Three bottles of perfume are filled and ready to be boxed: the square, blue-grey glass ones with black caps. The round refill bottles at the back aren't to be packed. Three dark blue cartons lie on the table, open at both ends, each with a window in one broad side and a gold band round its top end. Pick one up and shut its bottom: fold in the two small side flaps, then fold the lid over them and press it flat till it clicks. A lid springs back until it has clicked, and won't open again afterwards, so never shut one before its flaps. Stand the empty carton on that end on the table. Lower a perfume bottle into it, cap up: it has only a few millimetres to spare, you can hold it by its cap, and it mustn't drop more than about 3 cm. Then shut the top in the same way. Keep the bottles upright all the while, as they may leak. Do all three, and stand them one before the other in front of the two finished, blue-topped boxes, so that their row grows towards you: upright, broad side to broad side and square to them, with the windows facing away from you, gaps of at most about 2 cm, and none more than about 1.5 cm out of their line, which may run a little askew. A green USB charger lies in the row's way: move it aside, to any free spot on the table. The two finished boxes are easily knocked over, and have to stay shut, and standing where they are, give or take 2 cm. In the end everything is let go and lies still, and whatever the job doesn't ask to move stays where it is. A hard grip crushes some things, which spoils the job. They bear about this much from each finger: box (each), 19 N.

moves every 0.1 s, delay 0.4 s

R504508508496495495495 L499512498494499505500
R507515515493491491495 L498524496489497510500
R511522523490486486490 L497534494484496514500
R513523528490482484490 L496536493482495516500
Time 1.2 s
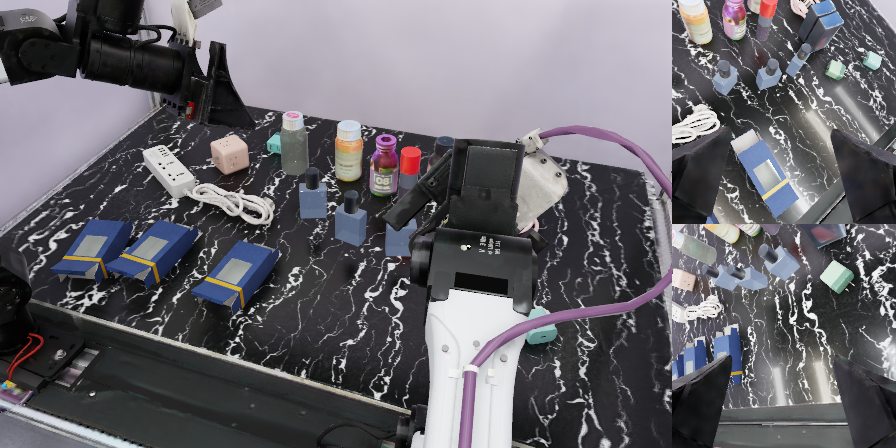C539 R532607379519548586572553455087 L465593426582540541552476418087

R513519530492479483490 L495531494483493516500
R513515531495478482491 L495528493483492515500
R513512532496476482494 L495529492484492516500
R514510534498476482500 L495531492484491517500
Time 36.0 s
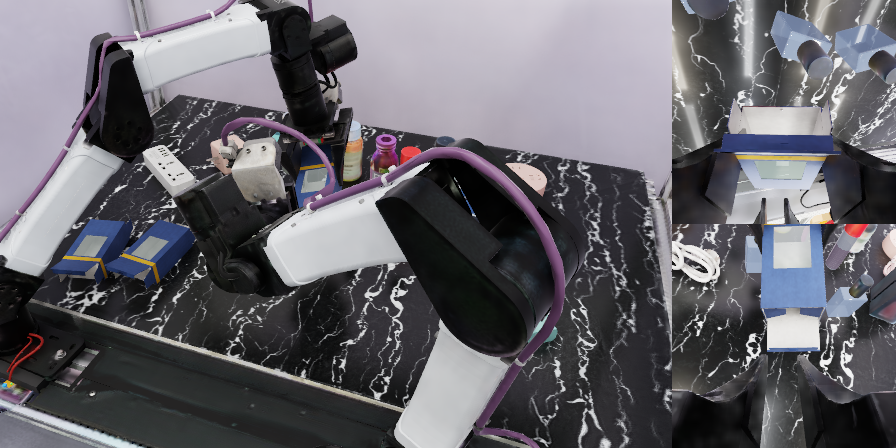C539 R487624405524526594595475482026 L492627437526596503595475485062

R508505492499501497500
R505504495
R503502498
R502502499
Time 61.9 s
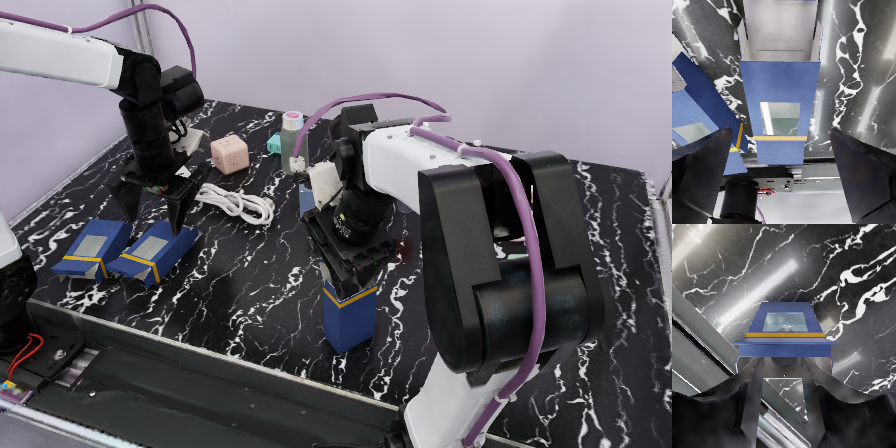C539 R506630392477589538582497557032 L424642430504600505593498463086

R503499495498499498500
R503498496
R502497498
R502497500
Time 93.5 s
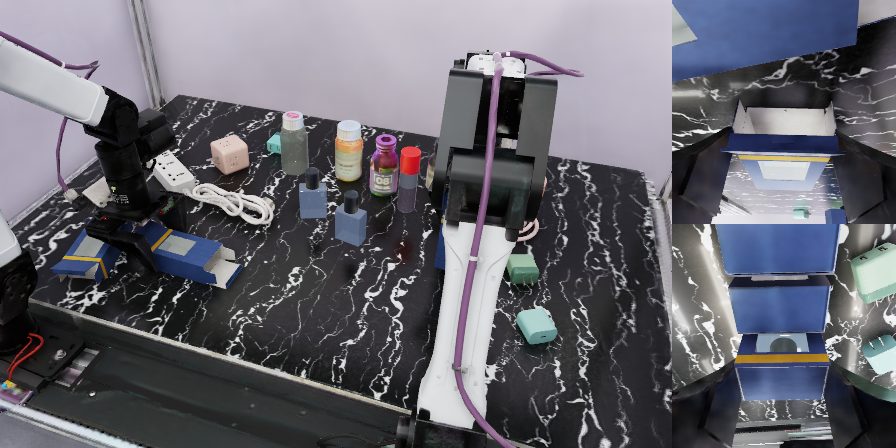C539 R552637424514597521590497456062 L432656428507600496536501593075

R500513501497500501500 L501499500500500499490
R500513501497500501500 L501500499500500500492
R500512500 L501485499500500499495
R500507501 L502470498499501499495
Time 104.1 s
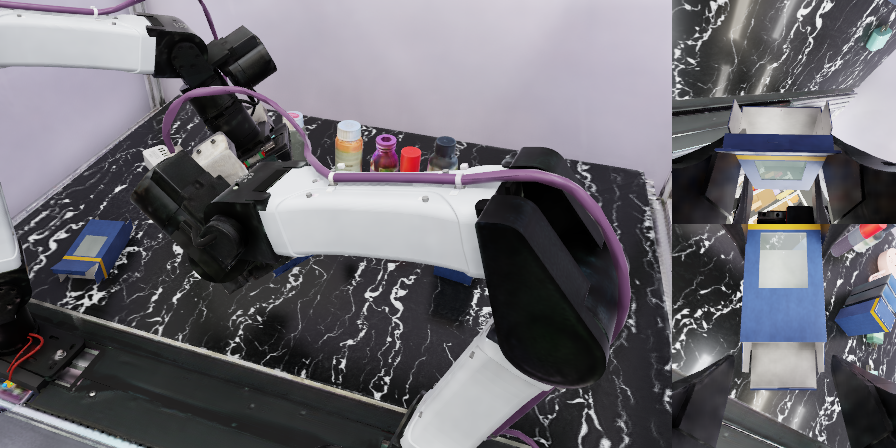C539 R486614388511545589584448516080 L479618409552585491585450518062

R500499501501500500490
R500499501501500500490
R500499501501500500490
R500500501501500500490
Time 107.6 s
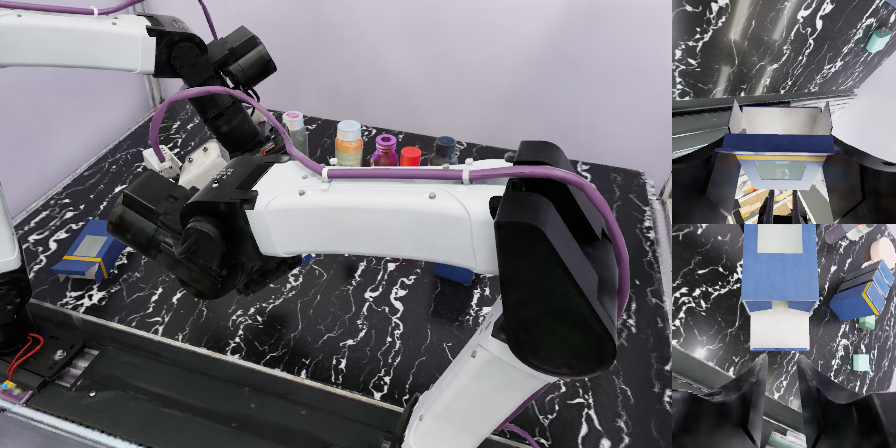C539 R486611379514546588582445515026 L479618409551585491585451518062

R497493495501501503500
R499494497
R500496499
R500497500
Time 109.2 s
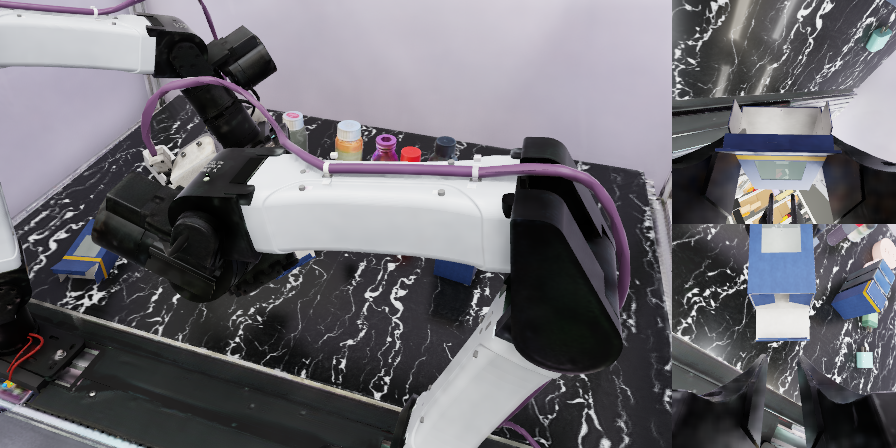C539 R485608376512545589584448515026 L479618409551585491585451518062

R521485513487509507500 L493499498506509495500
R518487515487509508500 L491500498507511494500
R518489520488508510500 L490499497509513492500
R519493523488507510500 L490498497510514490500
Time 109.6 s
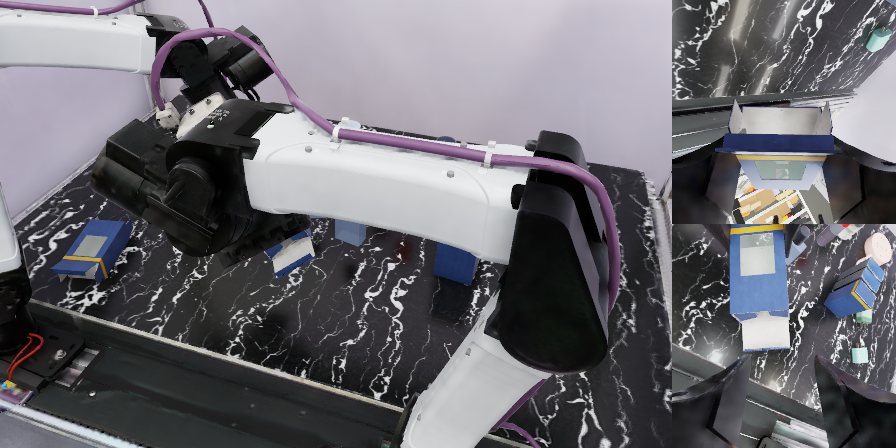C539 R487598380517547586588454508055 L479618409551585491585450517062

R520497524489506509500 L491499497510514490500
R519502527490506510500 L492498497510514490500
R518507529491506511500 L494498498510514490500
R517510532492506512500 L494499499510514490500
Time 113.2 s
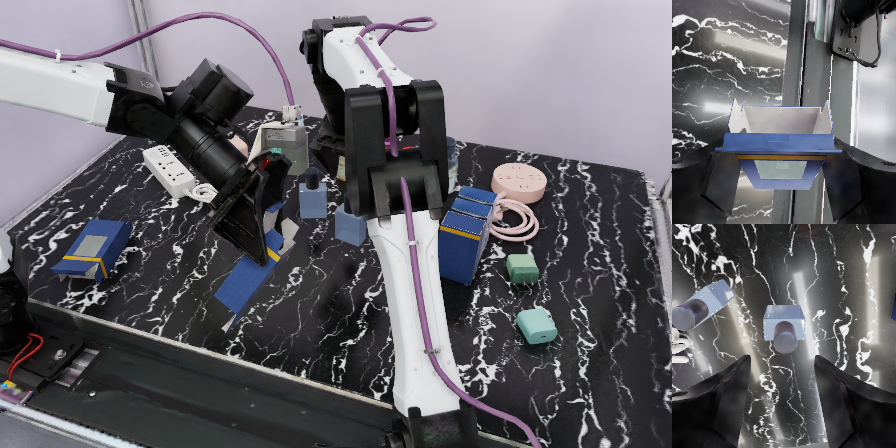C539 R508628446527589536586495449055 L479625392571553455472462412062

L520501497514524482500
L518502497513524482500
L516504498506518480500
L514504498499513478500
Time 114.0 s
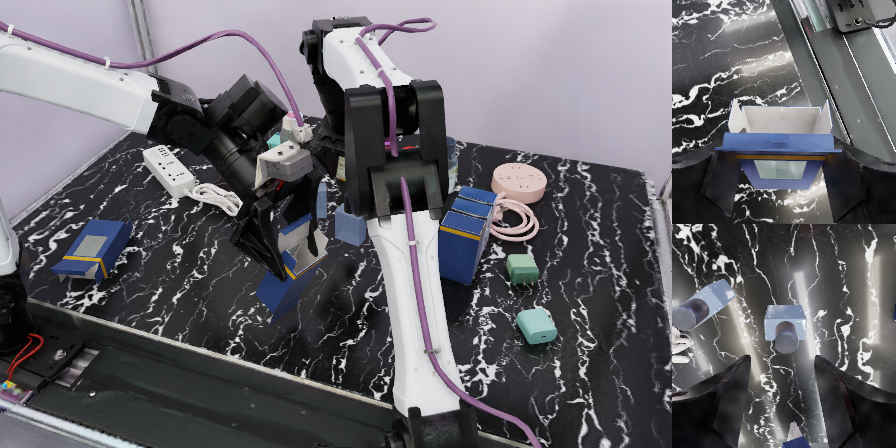C539 R508628446526589536586496449055 L490628393565546440434496425062

R501498500 L494507509486502482500
R501497500 L491510510487501485500
R501497500 L491511507488501488500
R501498500 L491510506491501491500
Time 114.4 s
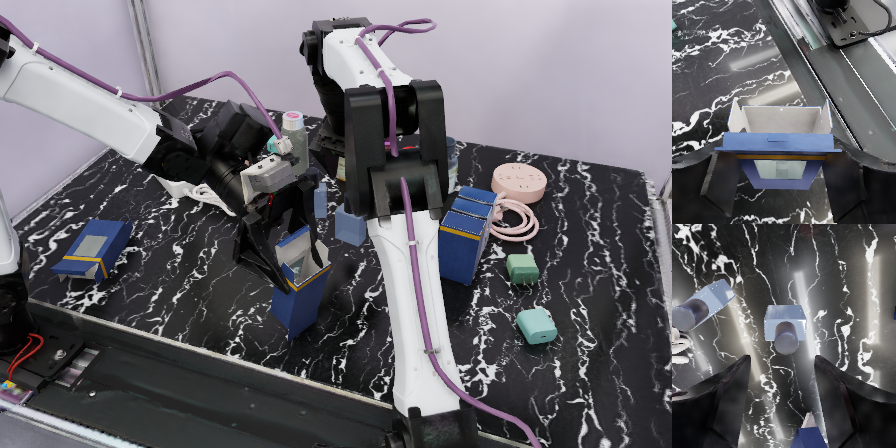C539 R508629446526589536586495449055 L490633392569527433431501428062

L492508505493501494500
L492505504495500496500
L493506504495500497500
L493509504496499498500
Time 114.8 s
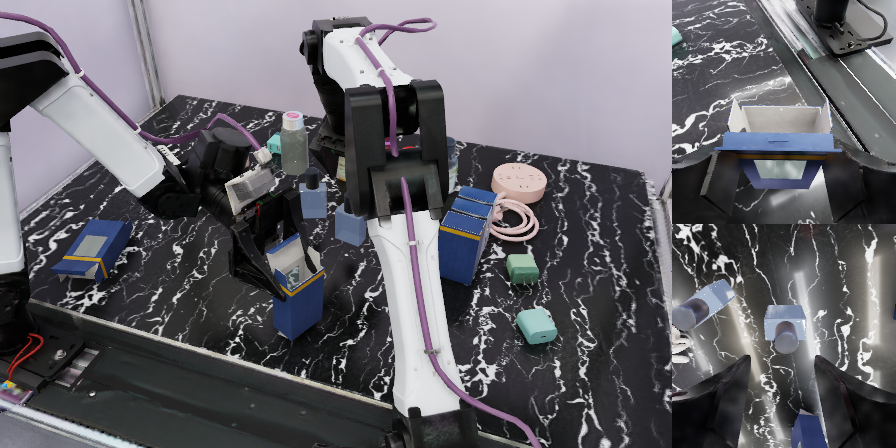C539 R508628446526589537586496449055 L488639394572512431431500428062

L493510504496499500500
L493511504496499501500
L493512504496498503500
L493516504496498504500
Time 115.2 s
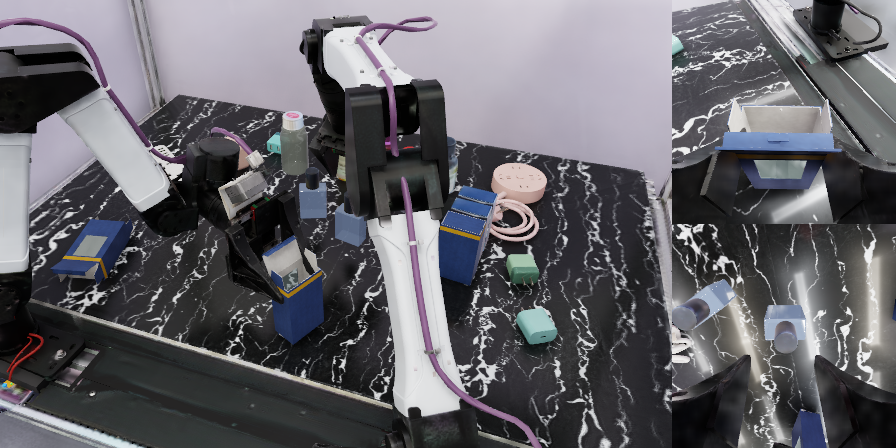C539 R508628446527589537586496449055 L488640394571506430430502429062

L492518504495497505500
L492518504495497505500
L492517504495497505500
L493515504496497506500
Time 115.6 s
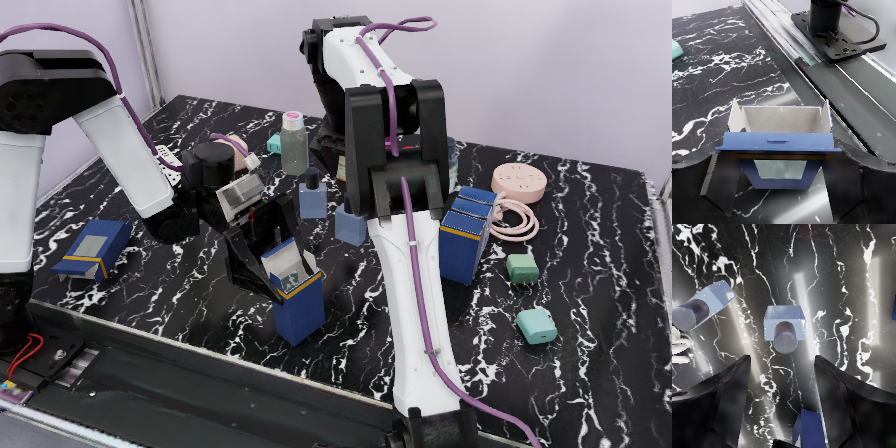C539 R508628446527589537586496449055 L488640394570504429429503430062

L493516504496497507500
L493516504496497507500
L493516504496497507500
L493516504496497507500
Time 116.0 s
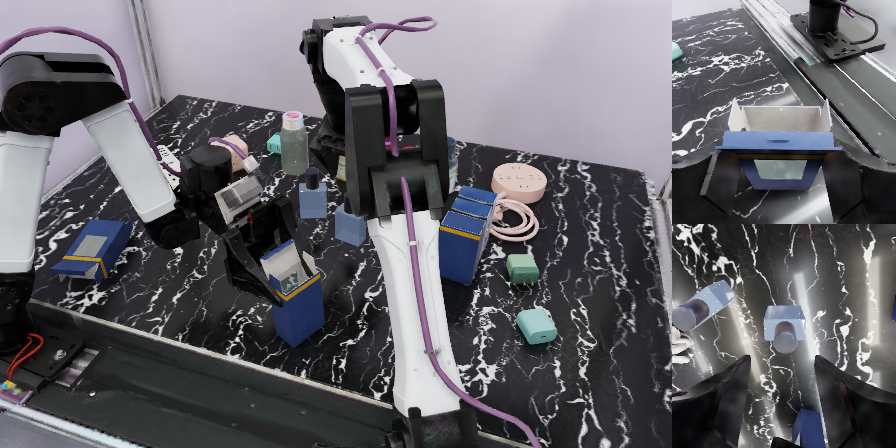C539 R508628446527589537586496449055 L488641394570502429429503430062

L494515503496497507500
L495515501496498507500
L496515500496498507500
L496515500496499507500
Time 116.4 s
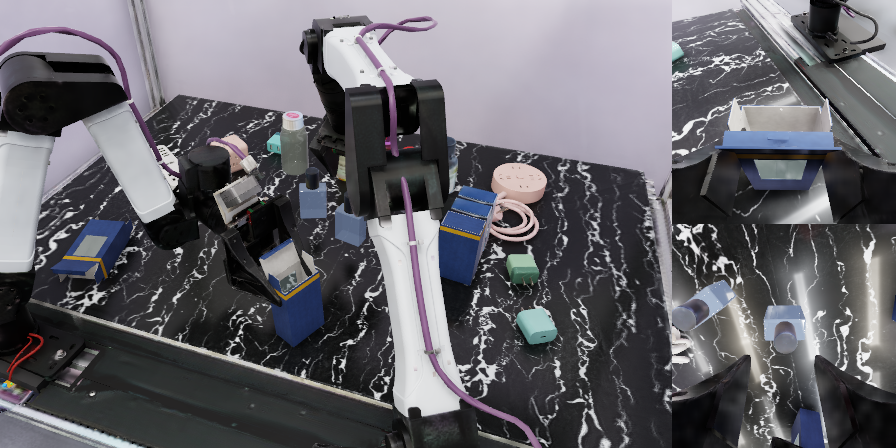C539 R508628446527589537586496449055 L487641395571502429429504429062

L496515500496499507500
L496515500496499507500
L496515500496499507500
L496515500496499507500
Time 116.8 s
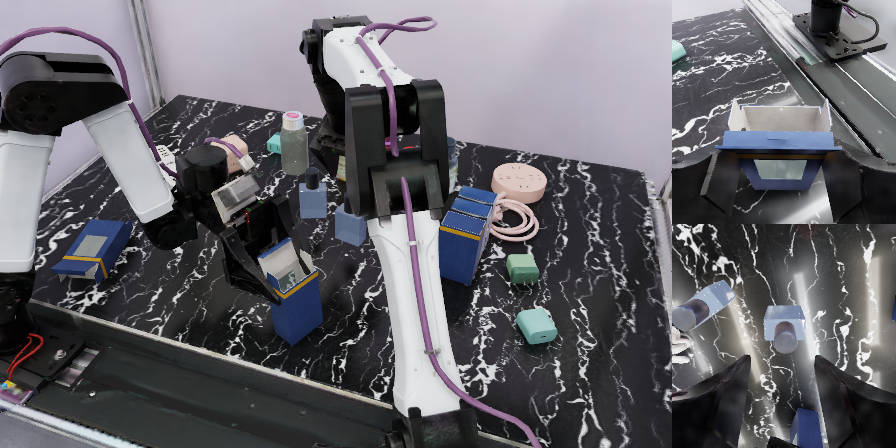C539 R508628446527589537586496449055 L487641395571502430430504429062

L496515500496499507500
L496515500496499507500
L496515500496499507500
R499512503501500500500 L496515499497498511500
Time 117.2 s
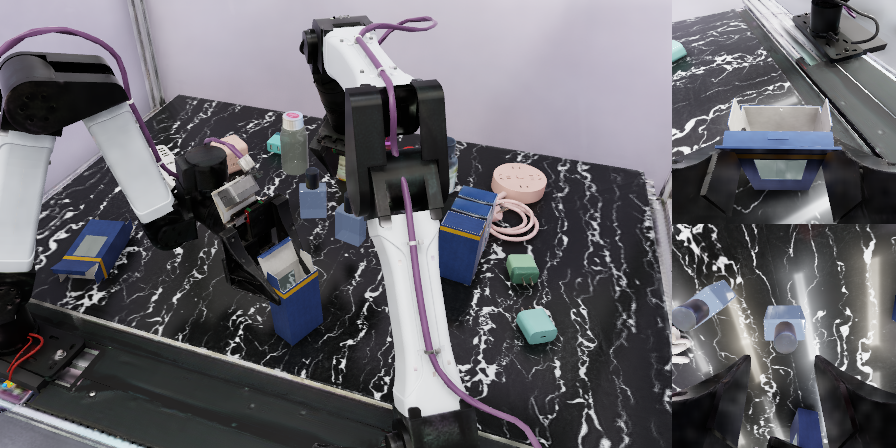C539 R508628446527589537586496449055 L487641395571501430430504429062

R499524507503501501500 L496515498497498514500
R500531505502501501500 L498507497499498512500
R500528505 L500499496501499510500
R499516507504501501500 L501498496501500507500
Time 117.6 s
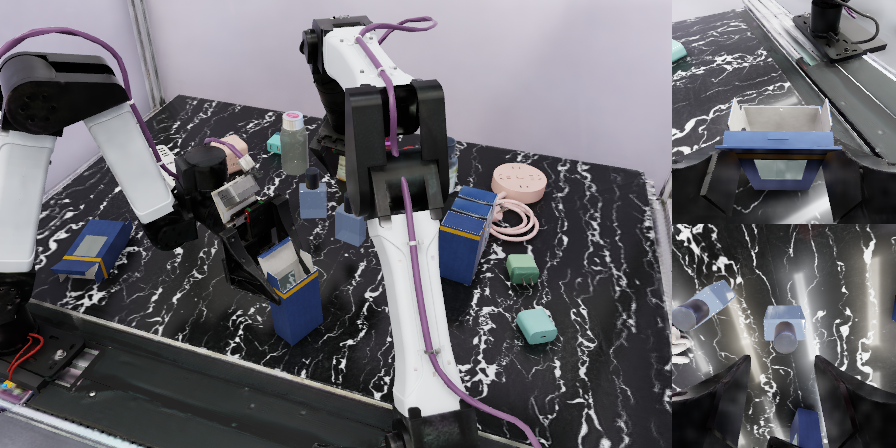C539 R508628446527589537586496449055 L487641395571501430430504429062

R499508507504501501500 L502498497500500505500
R499499508504501501500 L503498498499500503525
R499498506504501501500 L503498498499500502525
R499498503 L504497498500500501520
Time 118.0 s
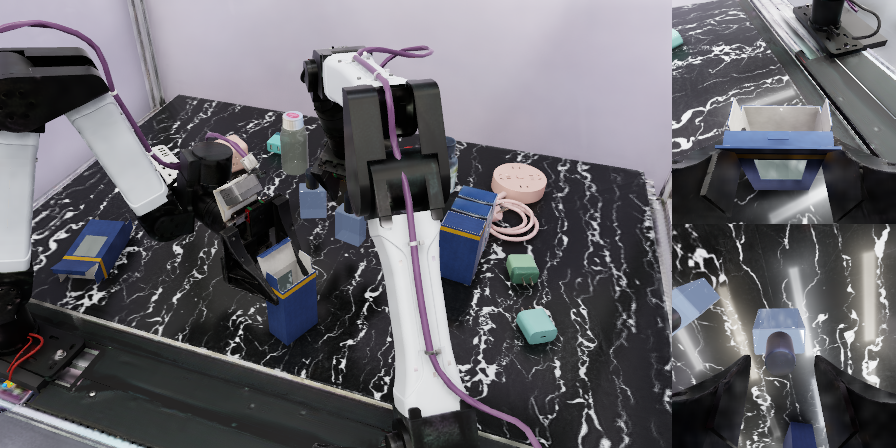C539 R509641444528590533586493449055 L485641395572507431431499428062

R500498502 L505494498
R500495502 L505492499
R500494503 L505491499502500497500
R500495502 L505490499502501496500
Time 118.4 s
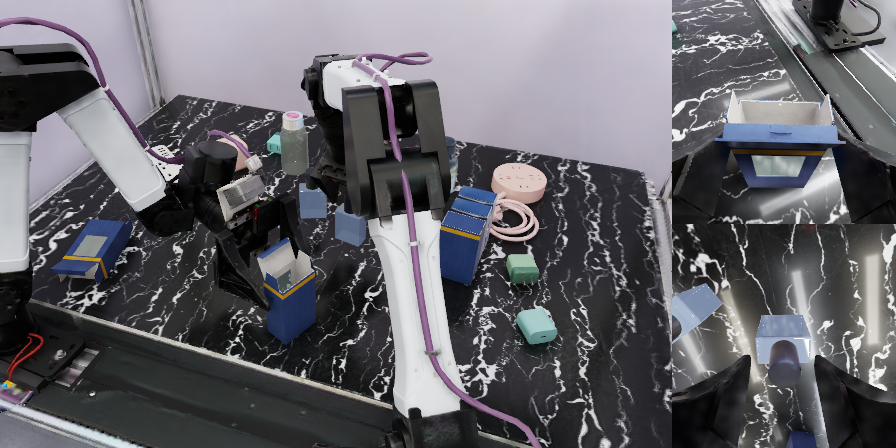C539 R509641445527590535586494449055 L485643395572509431431495427085

R500497501501500500495 L504491500502500496500
R500499500500500500495 L503492501502500497500
R500501500499500500490 L502493501502500497500
R500501500499500500490 L501494501
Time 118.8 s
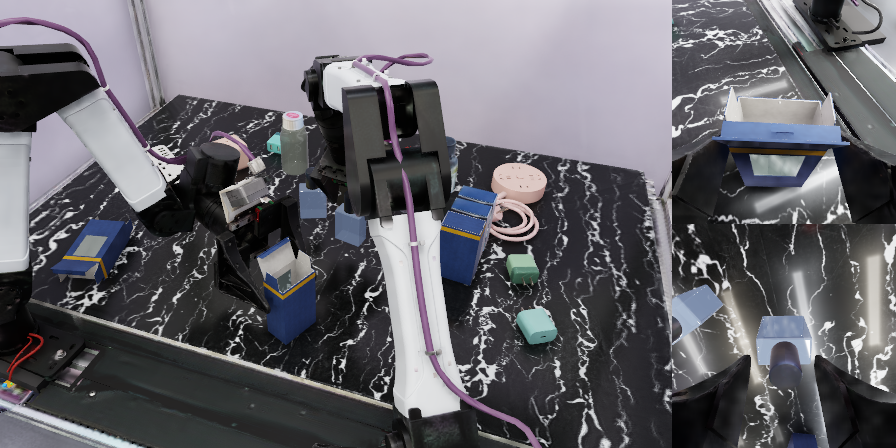C539 R508641446527589536585495448055 L485643395572510432432493427086

R500501500499500500490 L501496500
R500501500499500500490
R500501500499500500490
R500501499499500500490
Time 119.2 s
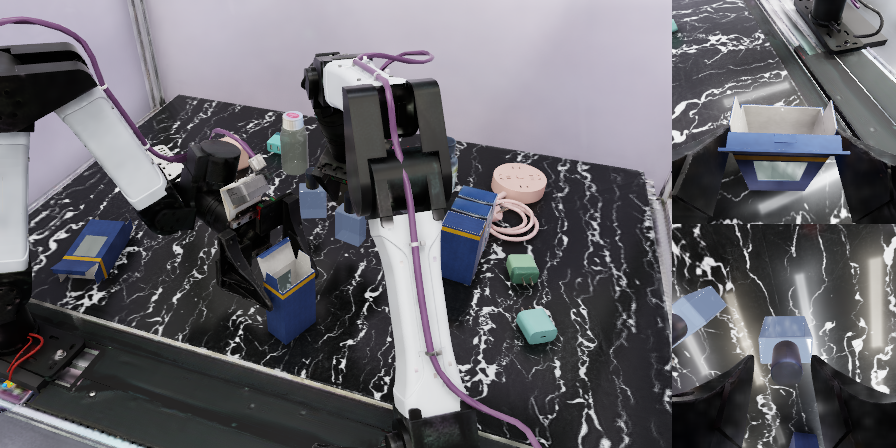C539 R508640446527589537585496448044 L486641395572510432432495427086

R500501500499500500490
R500501500500500500490
R500501501500500500490
R500501501500500500490
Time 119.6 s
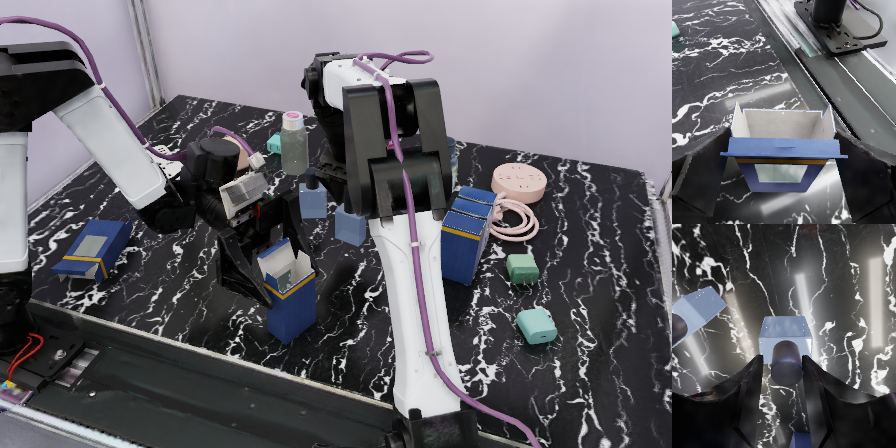C539 R508640446527589537585496448030 L486641395572510432432496427086

R500501501500500500495
R500501501500500500495
R500501501500500500495
R500501501500500500505
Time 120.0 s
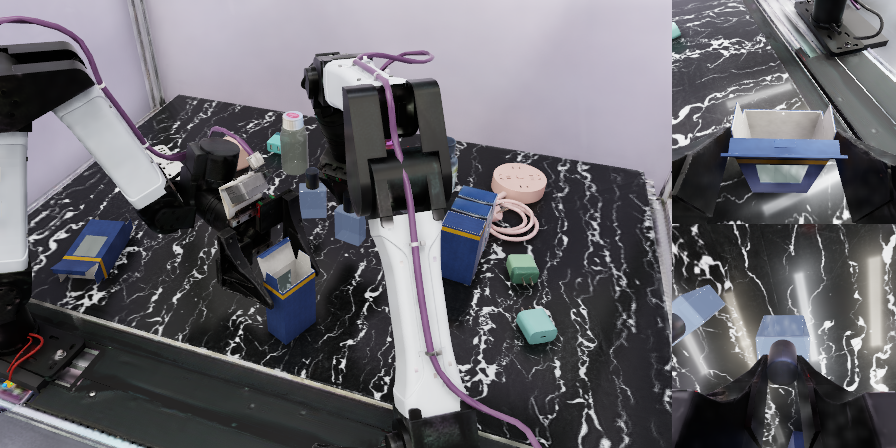C539 R508640446527589537585495448023 L486641395572509432432497427086

L492491502498501503500
L485481504496502506500
L481469507496502506500
L479462509496502505500
L481464515496499506500
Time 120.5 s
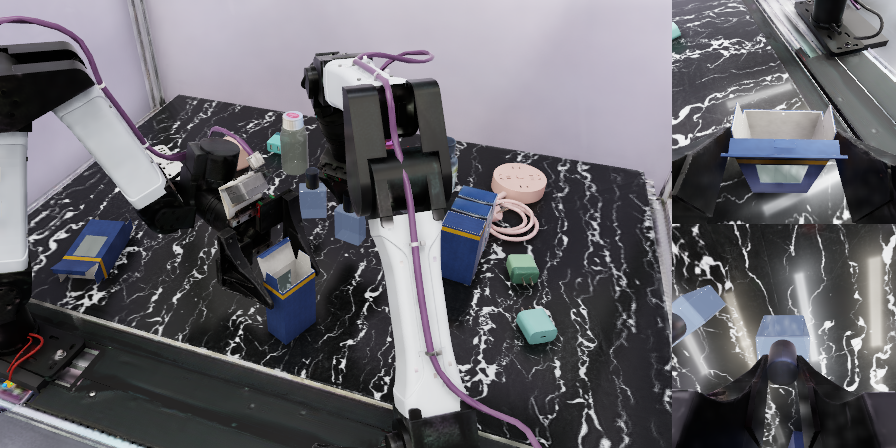C539 R508640446527589537585496448023 L486641395572509432432497427086

L483469517495497508500
L487483512494498509500
L480500510492494514500
L472515509489489519500
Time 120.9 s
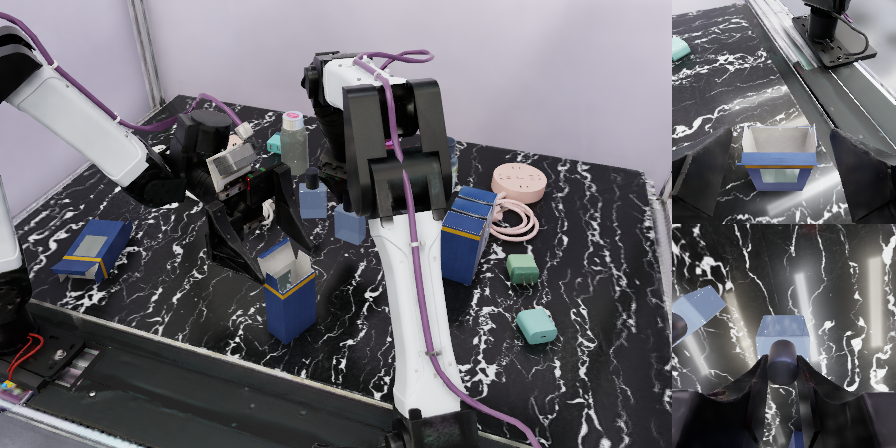C539 R508640446527589537585496448023 L483627397573509432432500427086

R500489496498497500500 L465522511488484523500
R500477492495493499500 L461524513488480524500
R498464491496486499500 L461527512487479525500
R497456489496480500500 L462530512487479526500
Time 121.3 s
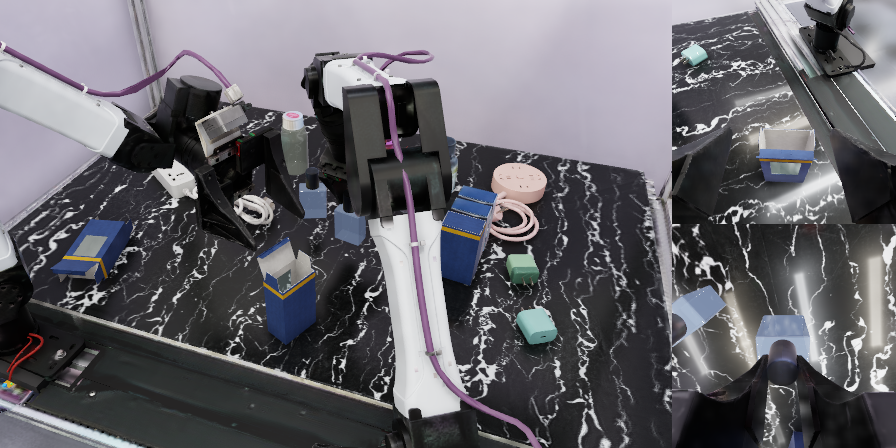C539 R508640446527589537585496448023 L480620401575512435436495424086

R497470486495481500500 L471529508487484522500
R495466482496479501500 L470529508487484522500
R494461481497476502500 L468530508486482523500
R494463483499480502500 L472527506487485520500
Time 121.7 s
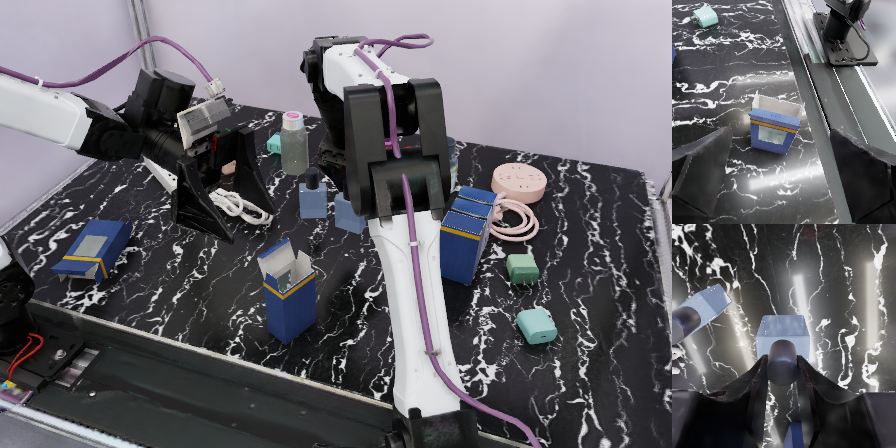C539 R508632447526589539588495454023 L469621405584521450452484414086

R491452481502478503500 L470524506487484520500
R489447476504476503500 L468525506487483521500
R489454479503480503500 L472524505487485519500
R485453474504477503500 L469523506488483519500
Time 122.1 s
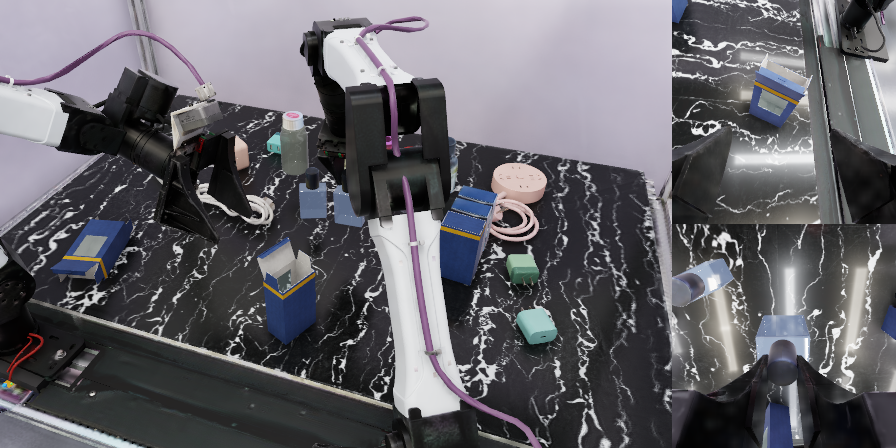C539 R507627444519591537595492470023 L462624407587530461469473409086

R483456470503475503500 L468524506487482520500
R484466473502479503500 L472523505488485517500
R480468465501476503500 L470522505487484518500
R477473460500474502500 L469523505487482519500
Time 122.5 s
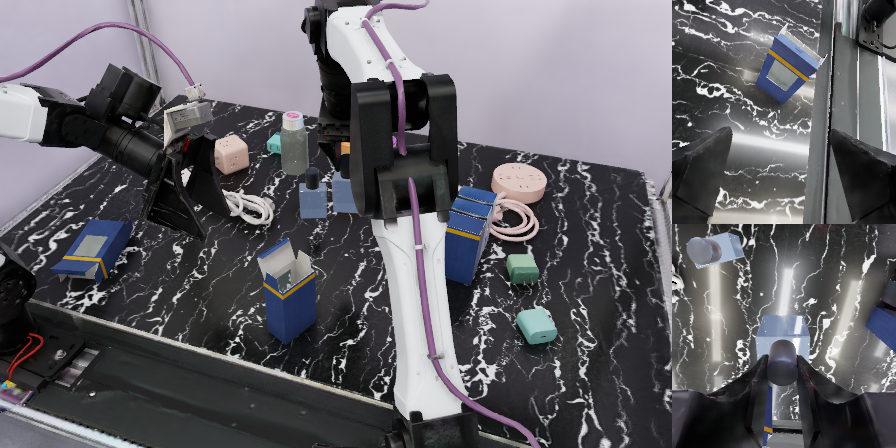C539 R507616440512590542599493485023 L455626409587539471484467407086

R480482464499478502500 L473520504488485517500
R478481461499476502500 L472517506488483517500
R477480458500474503500 L470517507488482518500
R480485464499478502500 L475513506490484515500
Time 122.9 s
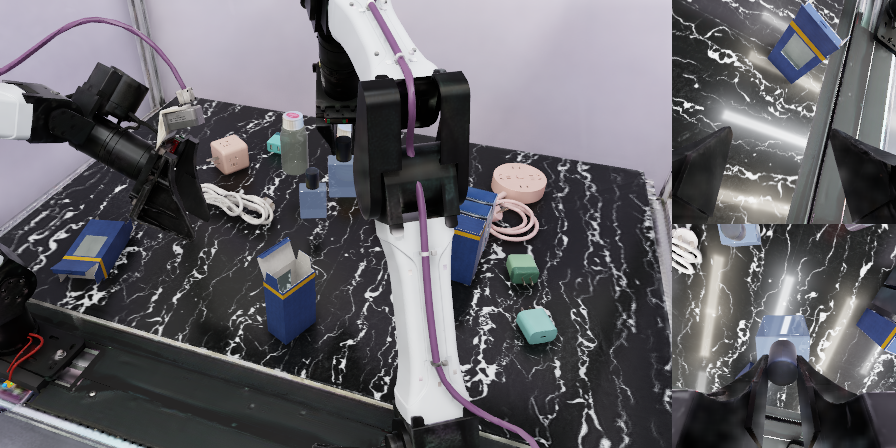C539 R504607434504589545600494502023 L448629411585550482503461408086

R478485459500476502500 L473511507490483515500
R476485457500475503500 L472510508490482516500
R480491463500478502500 L476509507491484513500
R478490461501476503500 L473510508490483515500
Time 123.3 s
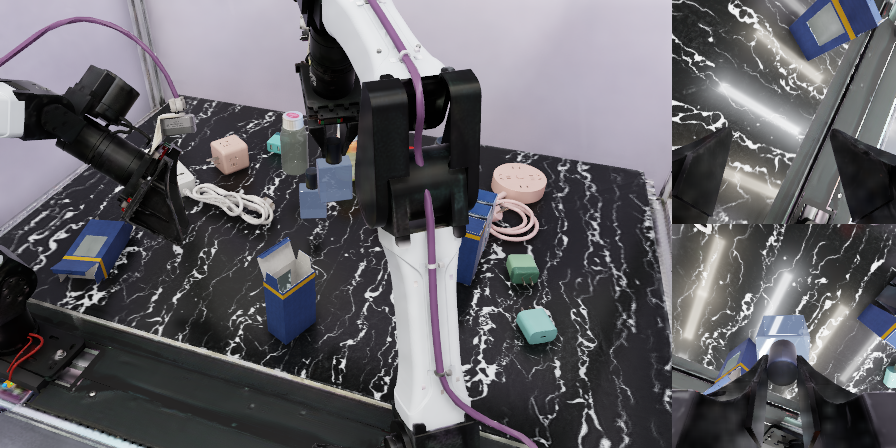C539 R501603426497589545598494518023 L441632413580559489519458411086

R477491458501475503500 L471512507490482516500
R480495465500479503500 L475509506491484513500
R476496462501477504500 L473511507490483515500
R475498460502475504500 L470512507489481516500
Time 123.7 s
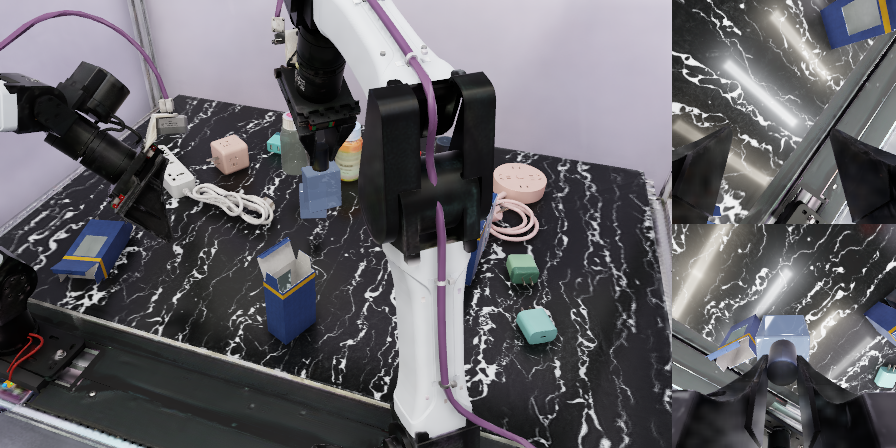C539 R496599416488589543593494537023 L434633415573568498538458417086

R477506457500474503500 L466512510489478518500
R476507461501475504500 L463514510488476520500
R481508472502480504500 L462515509488476521500
R486512479501484504500 L462515509487476521500
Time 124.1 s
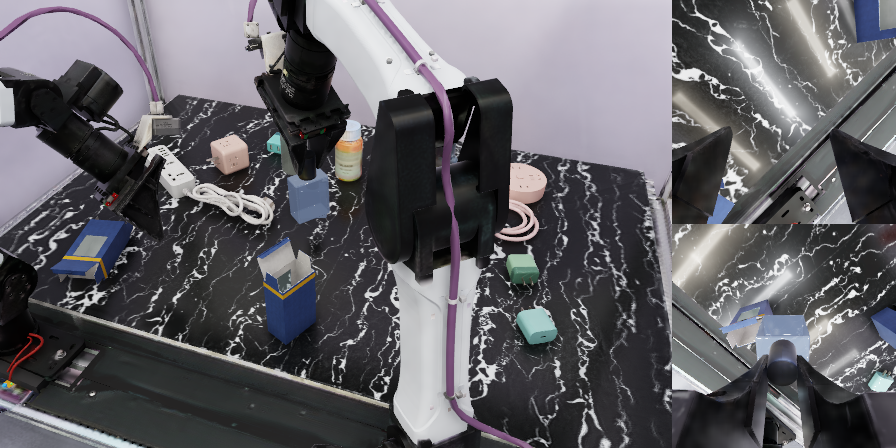C539 R492599406481590540585494553023 L427634417564577506554461425086

R489509487501488504500 L461515509488475521500
R490504493501491504500 L461515508488475521500
R489499495502493505500 L460514507488475521500
R490498495502494505500 L461513507488475520500
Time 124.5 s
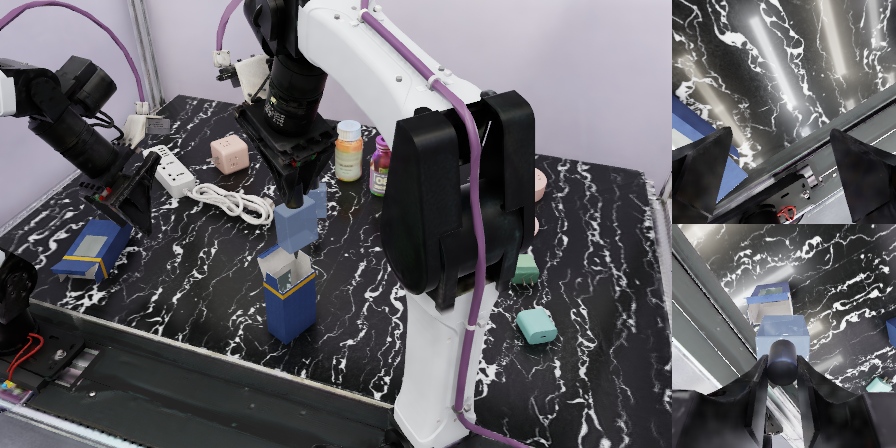C539 R488602397475591534574495567023 L419636421549587512573468440086

R490499495502494505500 L470510503490480515500
R490499494501494505500 L473510502491482514500
R491499494501495504500 L475509500491484513500
R494498496501496503500 L475508501491484512500
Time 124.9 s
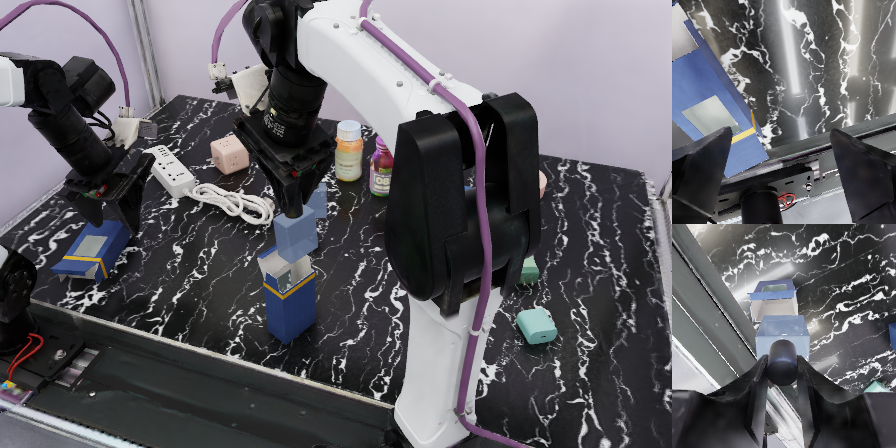C539 R488603396475591534572495569023 L411638424532594515587477457086

R497500498 L478507500492486511500
L481506498492487509500
L483506497492489508500
L483507498492489508500
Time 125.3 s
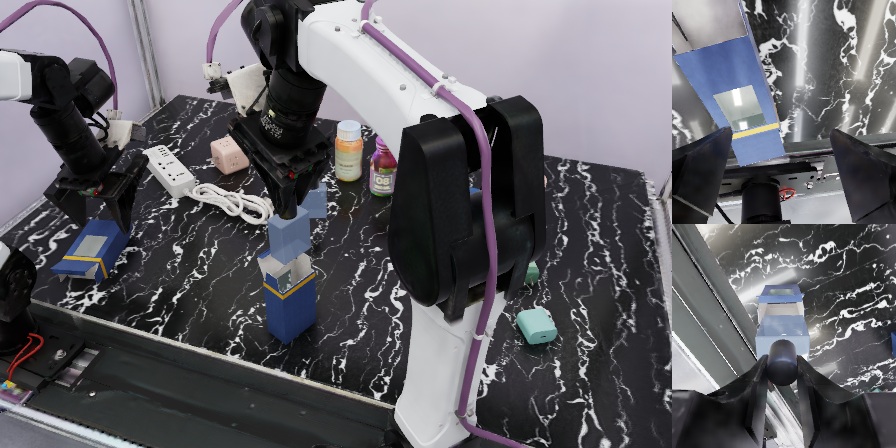C539 R486603395470589534569496572023 L405640426518597514595487472086

L484507498491489508500
L484507498491490507500
L486505497492491506500
L488504494493492505500
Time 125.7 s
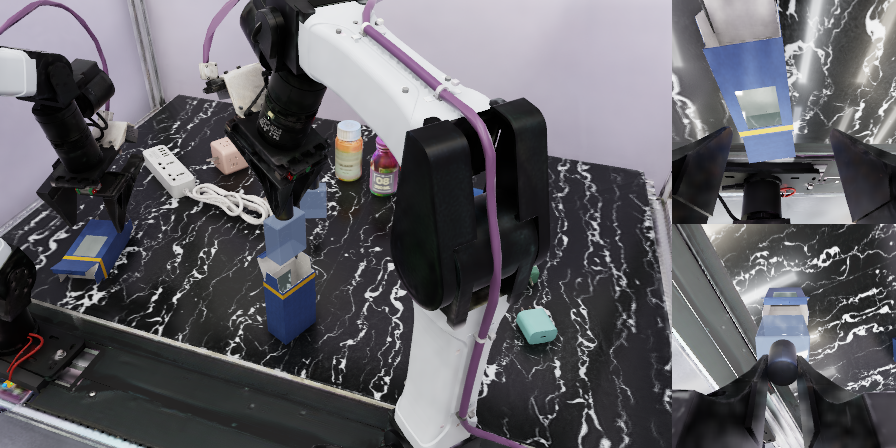C539 R485603395468589533568497573023 L402640427511599513598492479086

L491503493494494504500
L492503493494495503500
L493503493494495503500
L493503492494495503500
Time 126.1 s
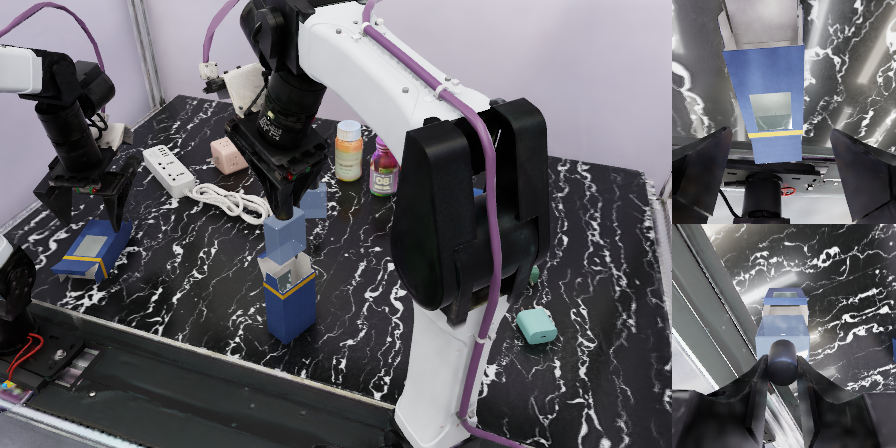C539 R485603395468589533568497573023 L400641428506599511599495485086

L494503493495496503500
L496502495496497502500
L497501497
hold
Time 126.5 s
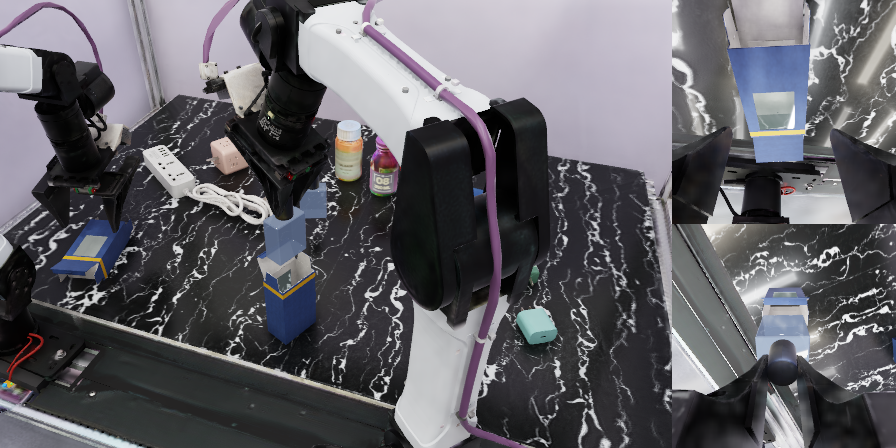C539 R485603395468589533568497573023 L399641428505599510599496487086

hold
hold
hold
hold
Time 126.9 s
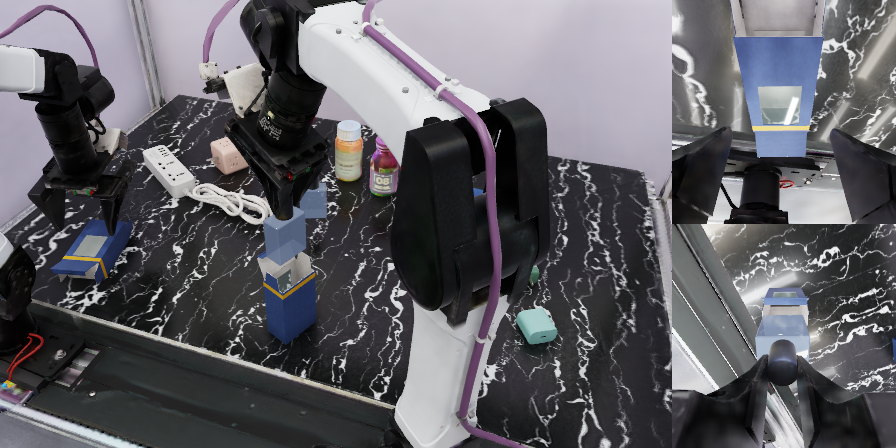C539 R485603395468589533568497573023 L398642426503600506599498490086

R500503502
R500505504
R499506504501500500500
R500508503
R500509503500500500500
R501506503
R500501503
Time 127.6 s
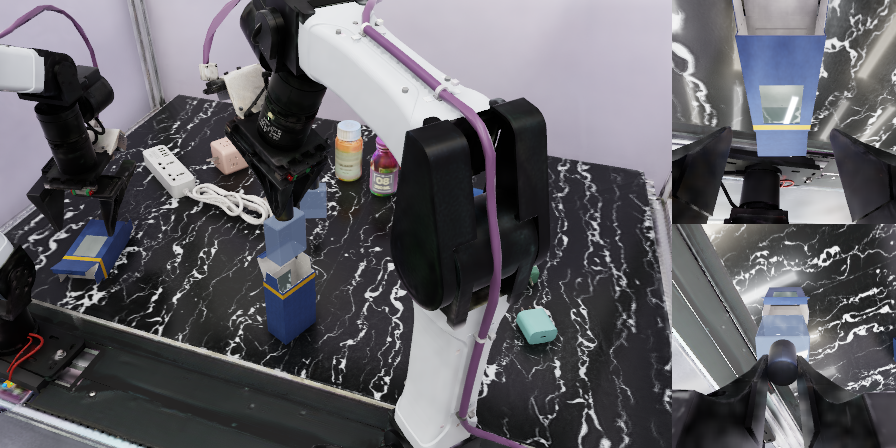C539 R485604395469589533568497573023 L398642426503600506599498490086

R500500503
R500499503
R500498503
R500497503
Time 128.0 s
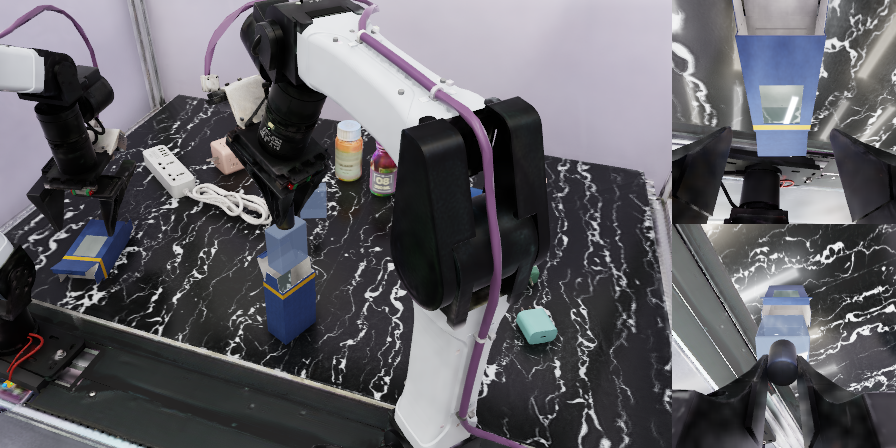C539 R485607395469590532568497573023 L398642426503600506599498490086

R500498503
R500498502
R500498502
R501498501
hold
